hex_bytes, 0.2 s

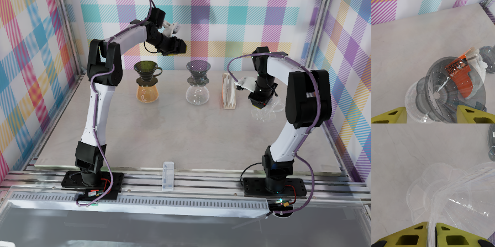R 277 693 963, 8 92 37, 57 -35 75, 4. L -26 606 1216, 62 62 47, 77 -38 -51, 41. Camera 843, 0 63 77, 100 0 0

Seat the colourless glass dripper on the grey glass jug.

79B90281881783A7A4FFF7FF7F88057F87FE7F88BF
